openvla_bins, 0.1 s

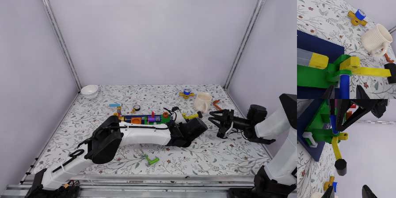R 320 89 720, -87 -22 43, -12 -76 -63, 36. L 186 123 734, 25 -22 94, 85 -42 -32, 28. Camera 660, -2 -77 -64

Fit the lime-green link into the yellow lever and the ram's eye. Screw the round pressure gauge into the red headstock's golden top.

123 129 121 115 122 128 104 126 131 121 127 127 128 81
